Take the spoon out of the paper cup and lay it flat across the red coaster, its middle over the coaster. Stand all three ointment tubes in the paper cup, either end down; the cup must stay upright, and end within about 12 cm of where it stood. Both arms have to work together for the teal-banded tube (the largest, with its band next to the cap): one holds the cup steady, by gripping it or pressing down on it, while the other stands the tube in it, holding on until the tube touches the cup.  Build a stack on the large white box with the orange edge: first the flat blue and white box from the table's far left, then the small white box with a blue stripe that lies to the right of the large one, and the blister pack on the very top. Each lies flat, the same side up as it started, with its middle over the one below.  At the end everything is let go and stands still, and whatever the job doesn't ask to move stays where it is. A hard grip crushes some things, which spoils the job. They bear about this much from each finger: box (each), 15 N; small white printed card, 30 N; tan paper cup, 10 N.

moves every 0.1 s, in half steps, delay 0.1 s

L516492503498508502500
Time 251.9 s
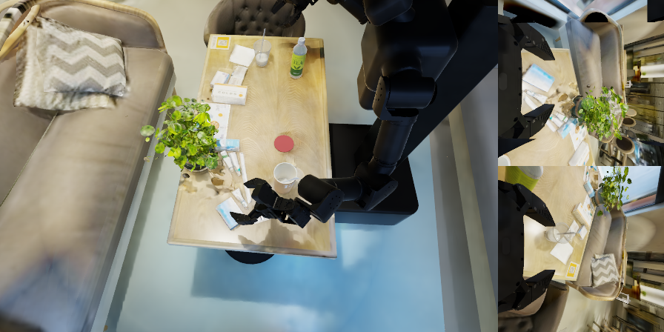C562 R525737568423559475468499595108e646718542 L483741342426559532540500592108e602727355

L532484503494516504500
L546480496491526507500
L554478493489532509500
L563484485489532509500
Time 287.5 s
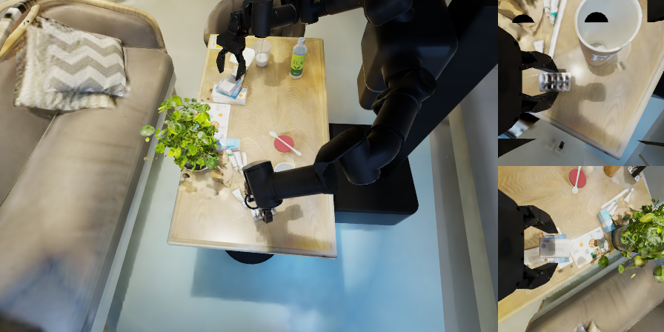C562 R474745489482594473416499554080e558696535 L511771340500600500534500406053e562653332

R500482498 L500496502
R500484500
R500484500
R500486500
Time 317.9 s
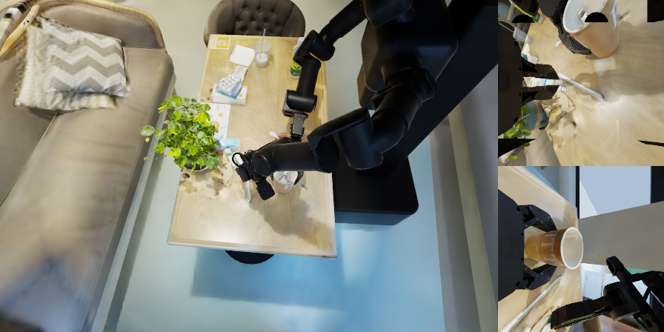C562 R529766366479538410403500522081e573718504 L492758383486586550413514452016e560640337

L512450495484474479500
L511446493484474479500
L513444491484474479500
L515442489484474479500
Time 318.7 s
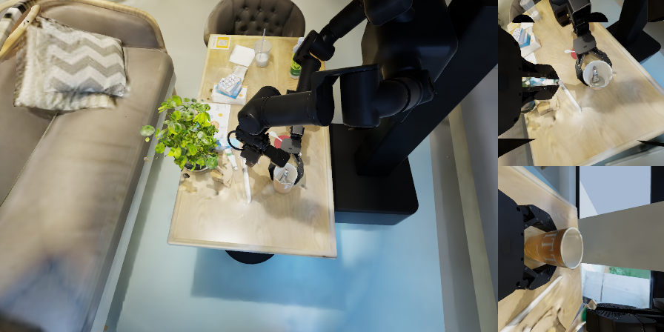C562 R529766366479538410403500522081e573718504 L503738379502596527446524419016e557622352

L539450481482472479500
L544456478482472479500
L550460480484474479500
L554468479484472479500
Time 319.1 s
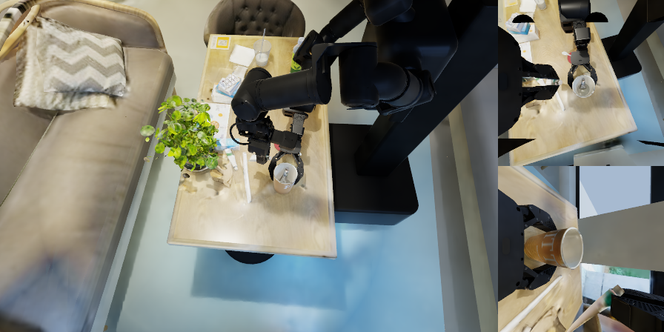C562 R529766366479538410403500522081e573718504 L513728376514597518468521408016e555617361

L558472477482472477500
L560478477482472477500
L560482479482472477500
L556490479482472477500
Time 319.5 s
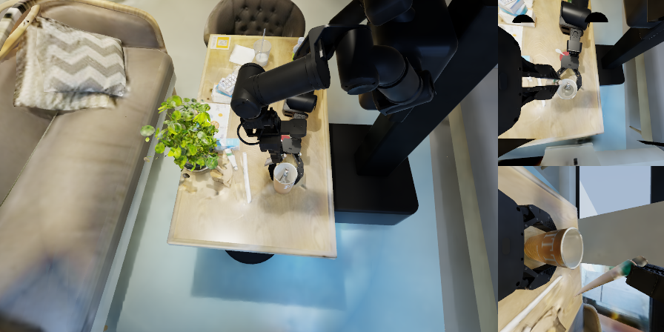C562 R529766366479538410403500522081e573718504 L525723374527596511491514401016e554613369

L551496482480472478500
L539510483482476479500
L525522486485480483500e473528518
L511540489490488497500e489518491
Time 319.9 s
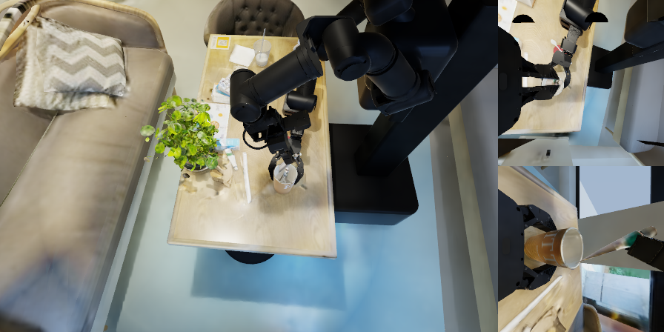C562 R529766366479538410403500522081e573718504 L534723372539592507511503401016e551614378

L501550494497496508500
L502554500499500512500
L500556500499500512500
L500556500499500510500e506508455
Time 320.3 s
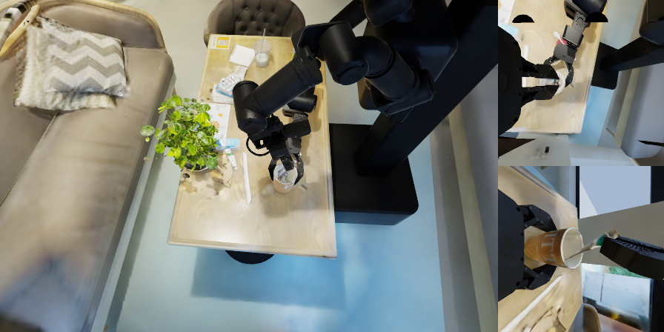C562 R529766366479538410403500522081e573718504 L534734371533594505514500401016e550616376

L500556498499500510500e507512445
L499534508501498508500
L498528504499500506500
L496532500499500508500e504508476
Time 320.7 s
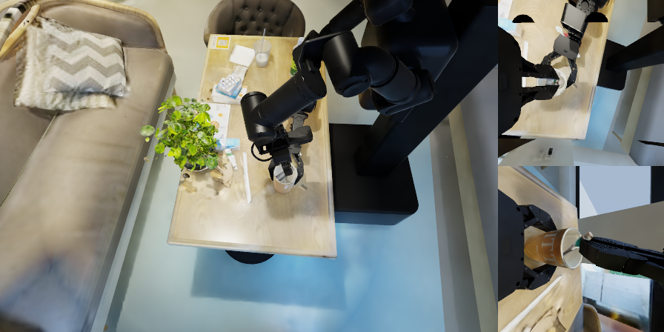C562 R529766366479538410403500522081e573718504 L534743370527596504515500401016e551618369

L498534500499500508500e503512470
L496522500
L494516501
L494520499500502504500
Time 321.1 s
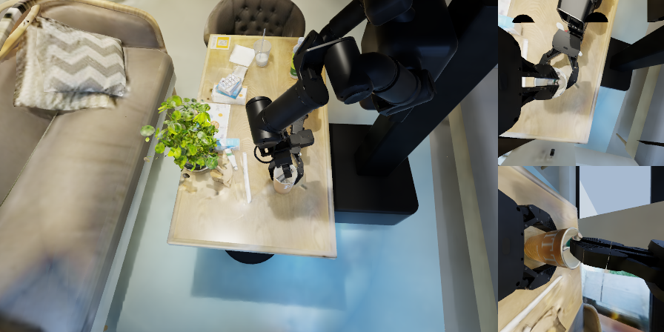C562 R529766366479538410403500522081e573718504 L534748370524597504515500401016e551619366

L494520499501502506500
L498516500
L498514502498500504500
L498516500
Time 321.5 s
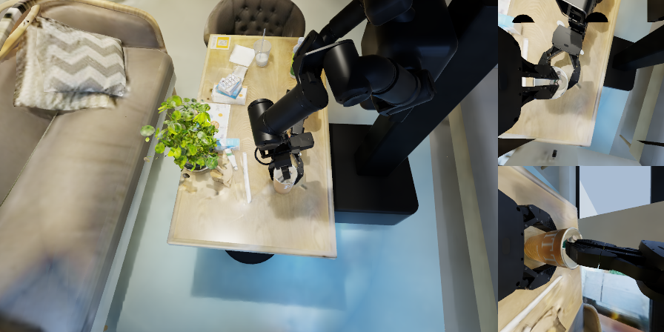C562 R529766366479538410403500522081e573718504 L533751370521598503514500401014e551620365

L498514500e501508488
L500510498e501506488
L498504498
hold
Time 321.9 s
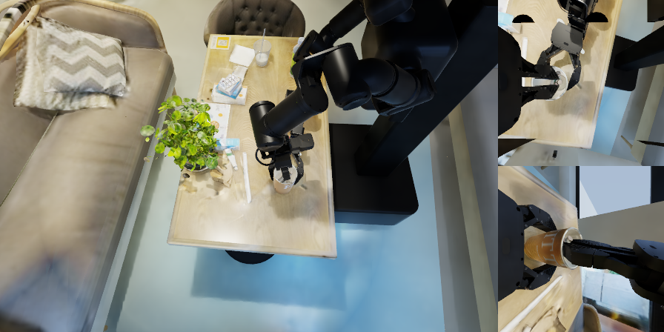C562 R529766366479538410403500522081e573718504 L533753371520598503514500401014e550621364

hold
L500502498501500492500
L502502500502500482500
L502502500501500486500
L498504500501500492500
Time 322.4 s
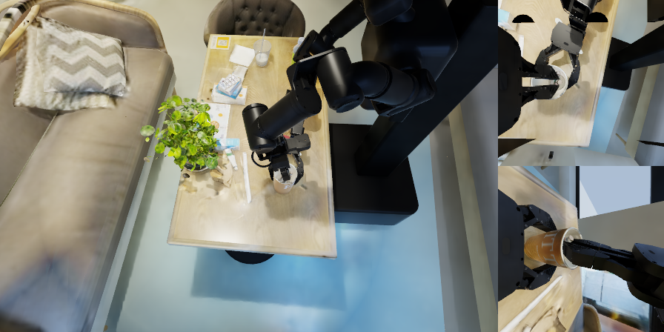C562 R529766366479538410403500522081e573718504 L533753370527596504514500401014e548625365

L500500502502500496514
L500502502500500500511
L500500504500500500508
hold
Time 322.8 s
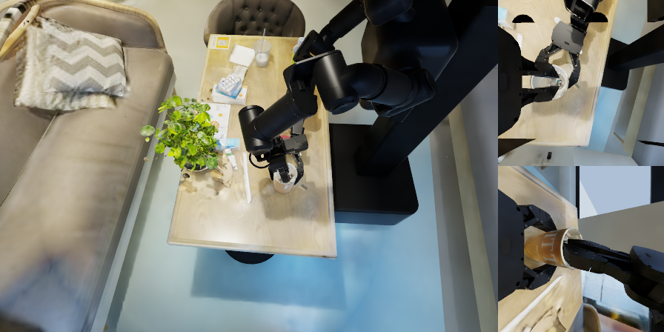C562 R529766366479538410403500522081e573718504 L533754370529596504514500401023e547627365

hold
hold
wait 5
L498470498
L496440498
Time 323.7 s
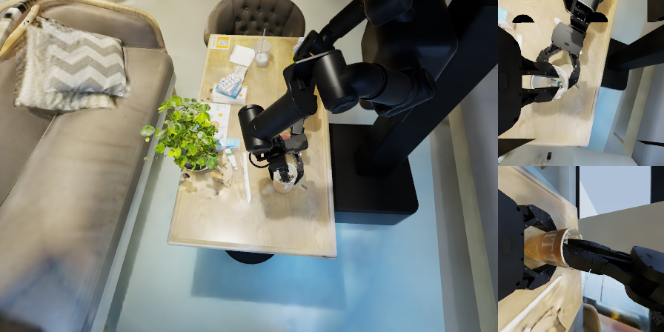C562 R529766366479538410403500522081e573718504 L533753370530595504514500401024e547626365

L482430502503506508500
L476436502505510514500
L467460513512518519500
L457480516514526523500e536488451
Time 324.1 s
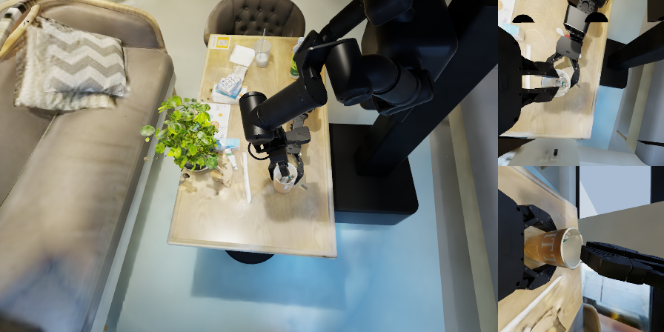C562 R529766366479538410403500522081e573718504 L530741370525597505508503400024e552619364

L448496524514528525500e528502447
L438500529516528527500
L437508533516528527500
L436512531516528527500
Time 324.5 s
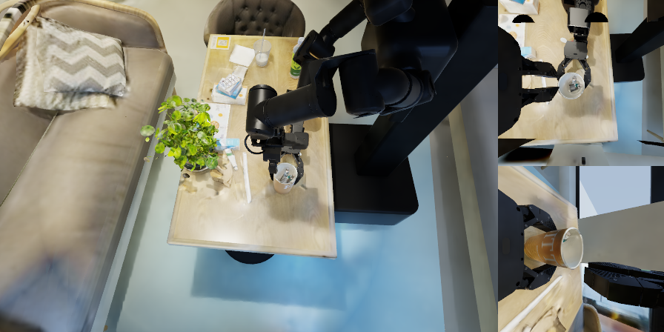C562 R529766366479538410403500522081e573718504 L519741374509599510486511402024e557619355

L440520531516528525500
L442526529514528523500
L446532531514528523500
L450536530516528523500
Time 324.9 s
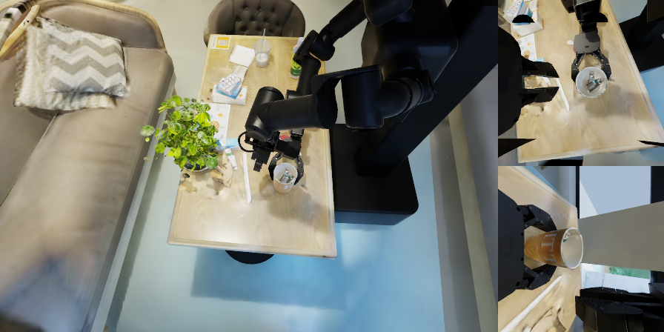C562 R529766366479538410403500522081e573718504 L505745378493598519463515408024e558624349

L456542528516528523500
L458544528514528523500
L464544527514528521500
L466546527514528521500
